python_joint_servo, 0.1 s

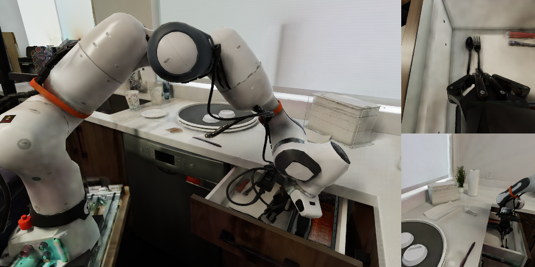R joints 5 48 -5 -94 23 117 23, 557 73 -135, -40 30 -87, 62 79 -2, 8. Camera 287 -493 432, 11 91 -39, 99 -12 0
arm.servo_j([0.086, 0.843, -0.087, -1.645, 0.410, 2.038, 0.406])
arm.gripper.move(0.008)

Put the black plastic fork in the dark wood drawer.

arm.servo_j([0.074, 0.848, -0.080, -1.637, 0.424, 2.038, 0.396])
arm.gripper.move(0.024)
